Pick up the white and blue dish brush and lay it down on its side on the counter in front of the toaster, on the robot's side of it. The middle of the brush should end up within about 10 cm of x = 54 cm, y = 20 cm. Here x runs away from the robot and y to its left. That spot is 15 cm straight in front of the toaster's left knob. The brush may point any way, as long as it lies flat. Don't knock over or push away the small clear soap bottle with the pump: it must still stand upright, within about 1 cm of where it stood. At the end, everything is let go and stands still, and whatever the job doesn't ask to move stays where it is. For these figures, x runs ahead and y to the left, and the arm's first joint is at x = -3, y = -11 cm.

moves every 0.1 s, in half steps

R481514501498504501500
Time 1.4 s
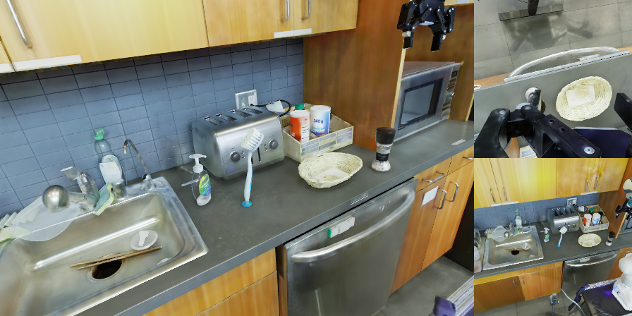C525 R618521434487597478405482476086e649446331

R463526501497508503500
R437542503495514505500
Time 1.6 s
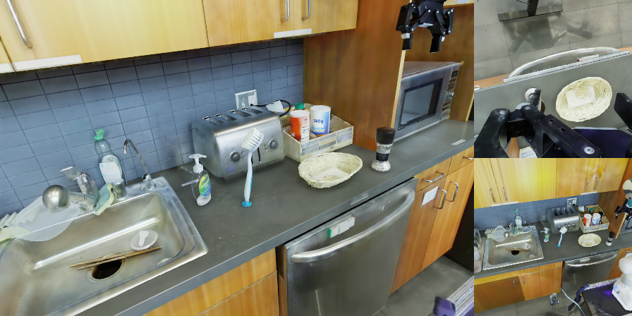C525 R617523434487597478405481477086e649446332

R417554504494518507500
R413554503492520506500
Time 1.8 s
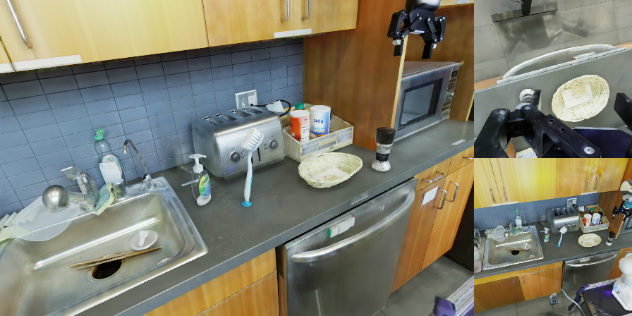C525 R612527434485596477404480481086e648446333

R410556504492520506500
R410554504492522508500
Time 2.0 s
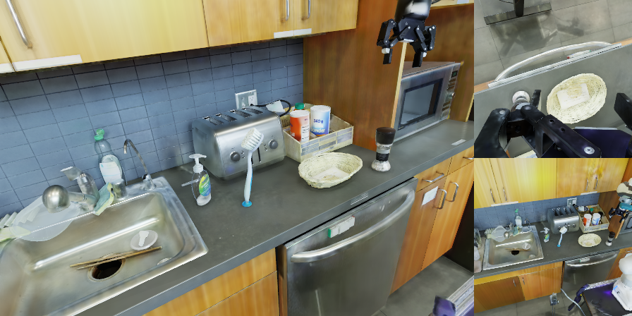C525 R607530434483596476404479484086e647446335

R408556504492522508500
R431540503494518507500
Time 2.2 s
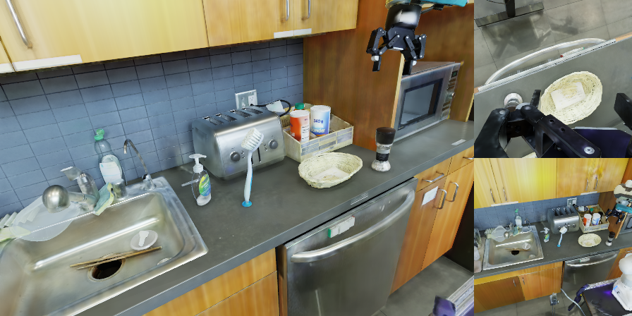C525 R600535434480595475403477489086e645446338

R432540501492518506500
R425540502492520508500
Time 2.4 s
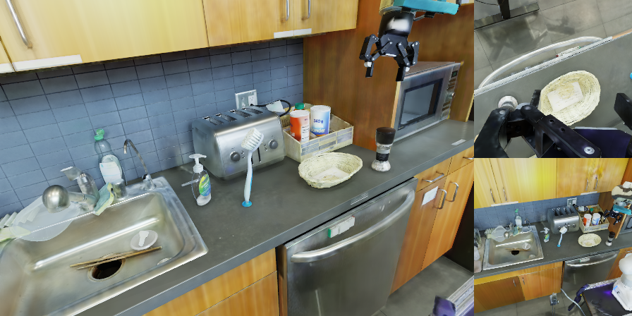C525 R596538434478594474403476493086e644446340

R415546503492524508500
R432538501494520507500
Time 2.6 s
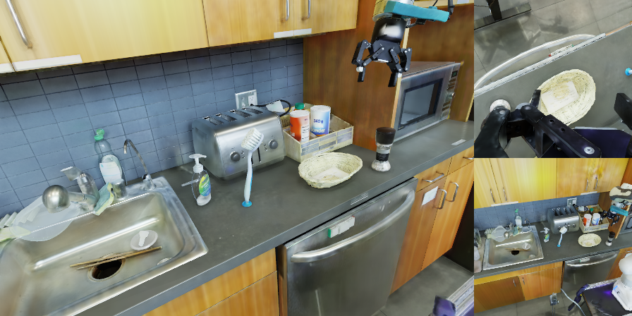C525 R591541435475593473404474498086e642446342

R430542501492520506500
R425544502490520506500
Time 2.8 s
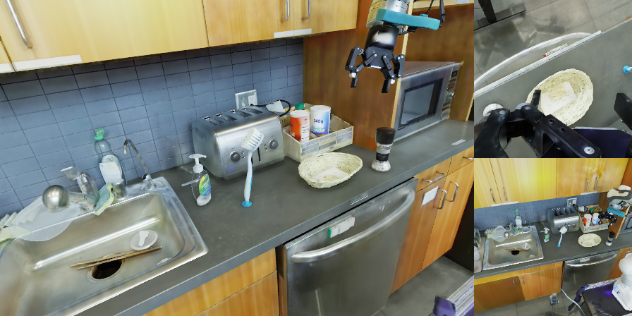C525 R587545435473592472404473502086e641446345

R415548501490524508500
R431538503490518506500
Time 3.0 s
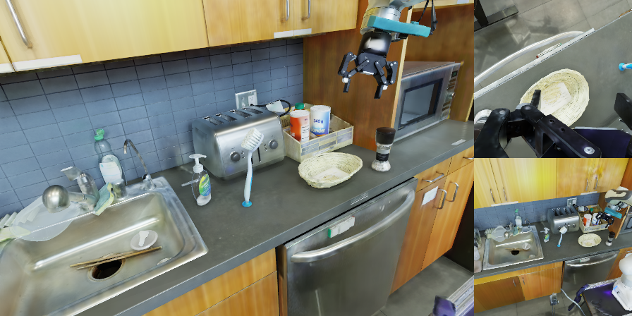C525 R581548435471591471404472507086e639447347

R429542503490520506500
R425544504488522507500
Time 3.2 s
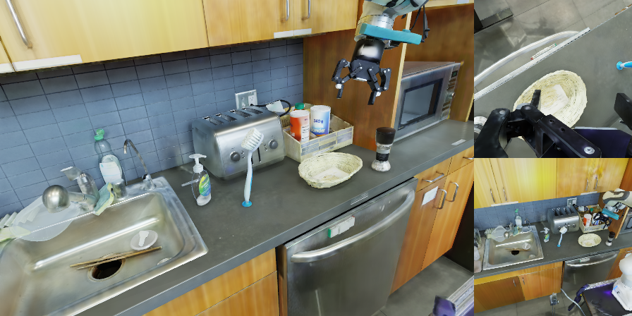C525 R577551434469590470405471511086e637447350

R414548505488526507500
R431536503490520506500
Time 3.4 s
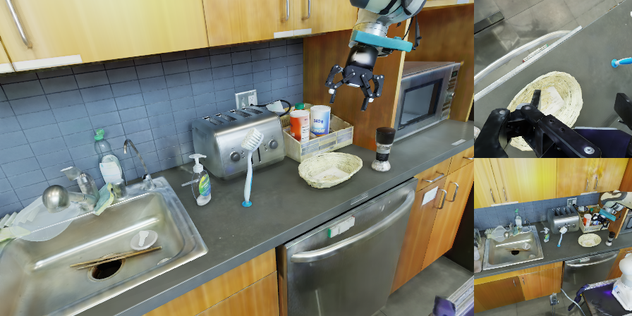C525 R572555434466589469406470517086e635448352

R429540505488520505500
R424540506488522507500
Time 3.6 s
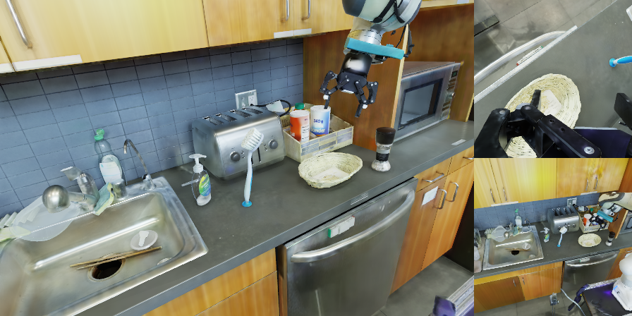C525 R568558434464588468407469521086e633449355

R414544507486526507500
R430534509488520505500
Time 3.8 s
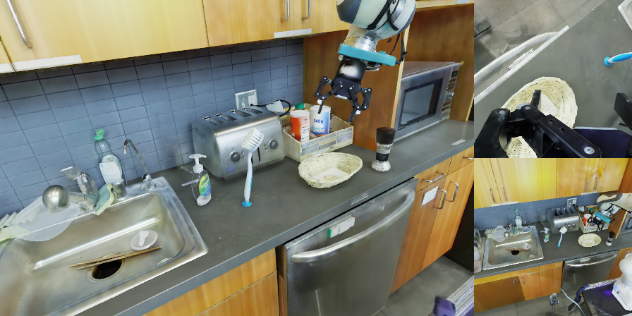C525 R563562434461586468409468527086e631449357

R425536510486522505500
R421538511484524506500
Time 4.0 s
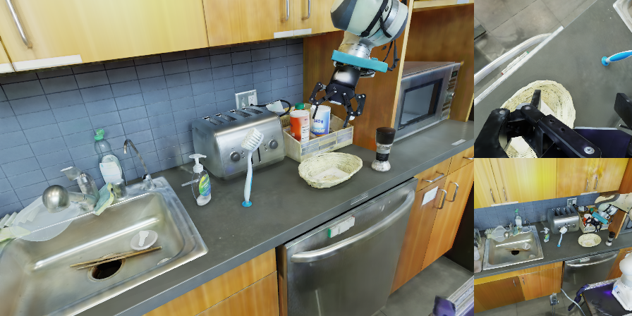C525 R559565434458585467410468531086e629451360

R411544511482528508500
R429536511486522505500
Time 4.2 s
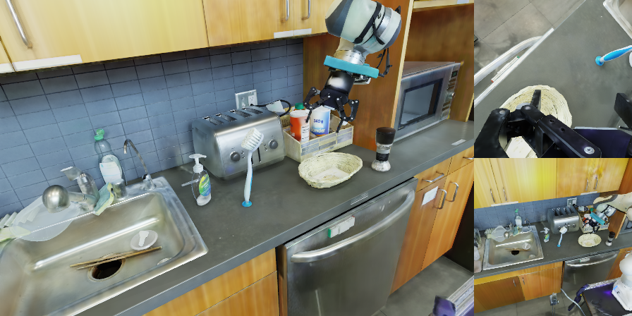C525 R554568433455582466413468538086e627452363

R425540510484522506500
R419542511482526506500
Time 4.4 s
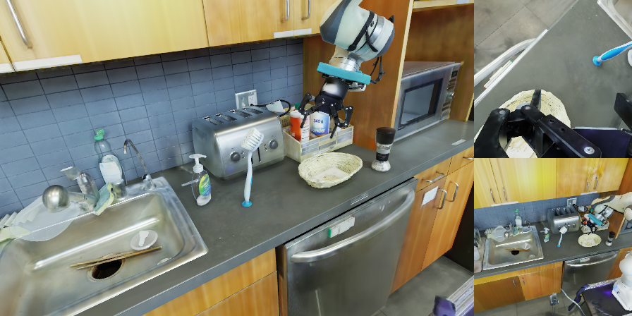C525 R550572433453581465415469543086e624454366

R411544511480528507500
R407550510475532508500
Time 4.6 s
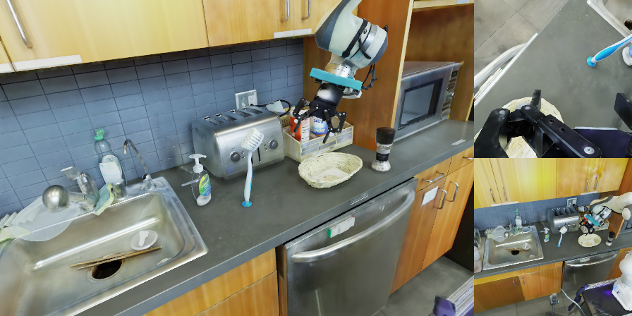C525 R544575433449578464419470550086e622456369

R403554507473532508500
R415548510476530506500
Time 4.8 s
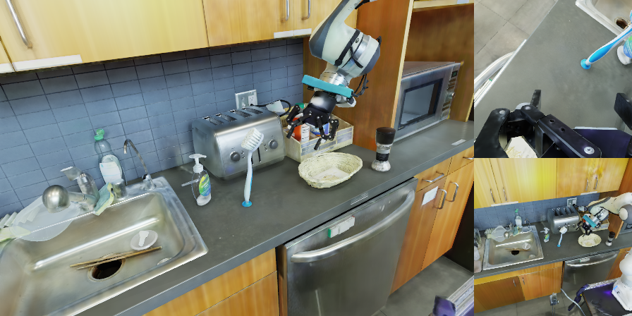C525 R538579433445574462423472557086e619458372

R415550510471530507500
R416548508469532509500
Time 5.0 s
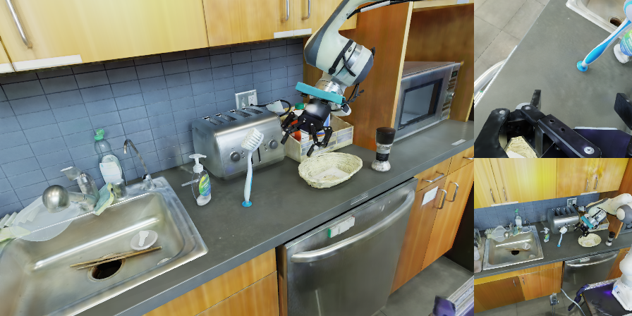C525 R533583432441571461427475564086e616461376

R430534509474528506500
R434532508472526505500
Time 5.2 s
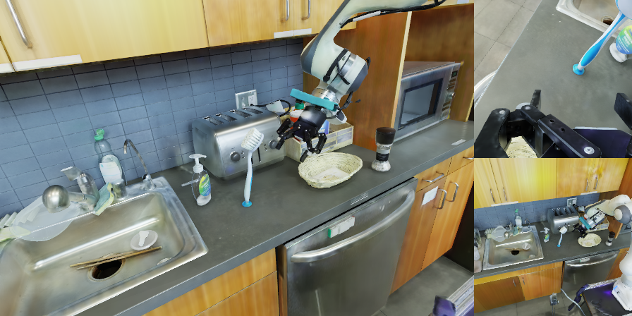C525 R529587432438567460432478570086e614464379

R438526507472526505500
R441520506473526508500
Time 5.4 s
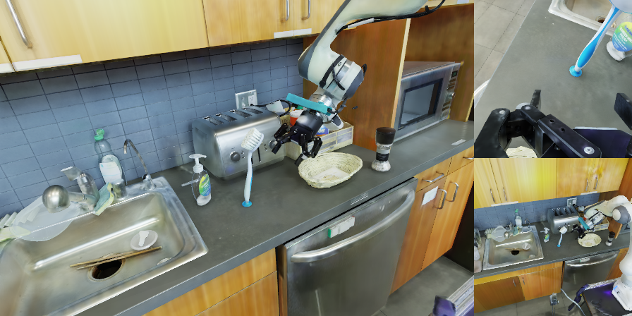C525 R525589432435565460436482575086e612467381

R448518503471524507500
R456514503473520508500
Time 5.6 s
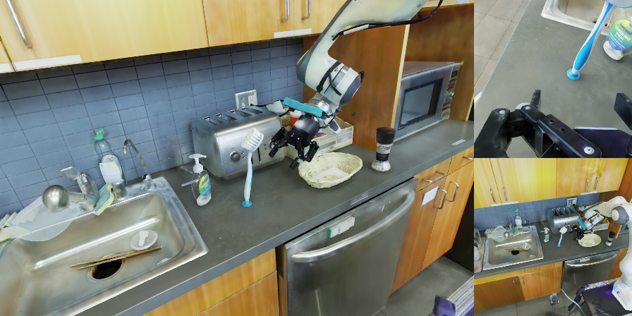C525 R522592432432562460440486579086e611469383

R462508505475518508500
R467504506477516509500
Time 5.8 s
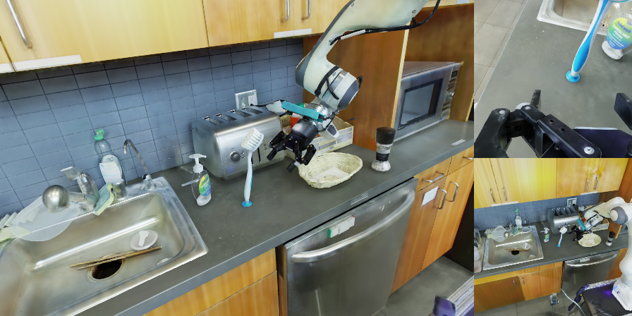C525 R521593431430559459443489582086e610471384

R470500505480516507500
R472498503478516507500
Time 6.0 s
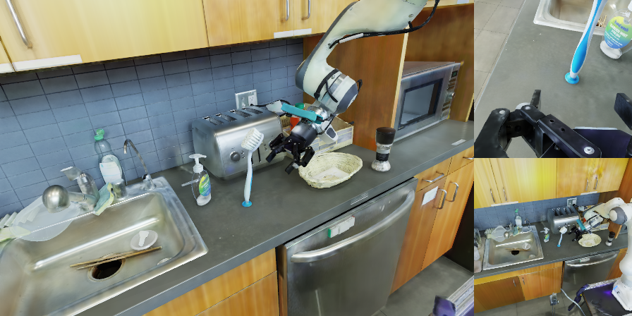C525 R519594431429557459446492584086e609472385

R471496501476516506500
R473496501477514509500
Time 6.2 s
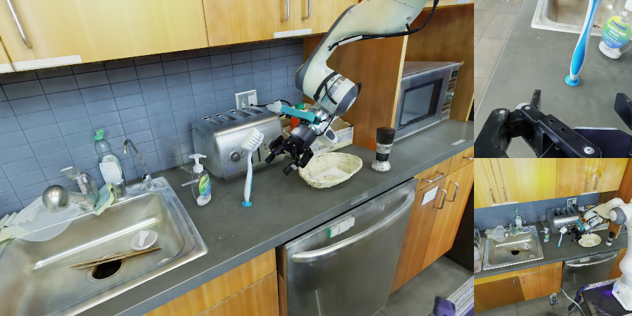C525 R518595430427555459449496586086e609473386

R478494505482512508500
R482492508488508505500
